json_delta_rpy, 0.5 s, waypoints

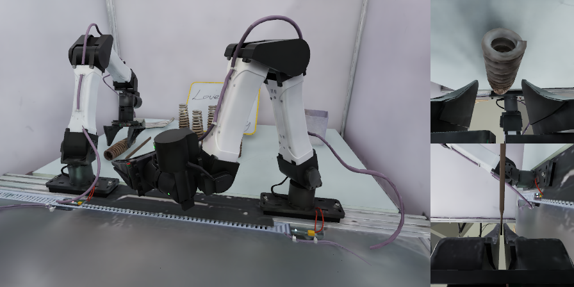R -117 102 154, 61 79 -3, 5 -7 -100, 4. L 273 337 38, -27 1 -96, -4 -100 0, 74. Camera -598 -197 403, 92 17 -36, 18 -98 0

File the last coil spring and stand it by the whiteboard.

{"right": {"position": {"x": 0.1, "y": -0.2, "z": -0.3}, "rotation": {"roll": -0.1, "pitch": -0.1, "yaw": 0.0}, "grip": 0.00}, "left": {"position": {"x": -1.6, "y": -0.4, "z": -13.1}, "rotation": {"roll": -0.3, "pitch": 0.1, "yaw": -1.7}}}
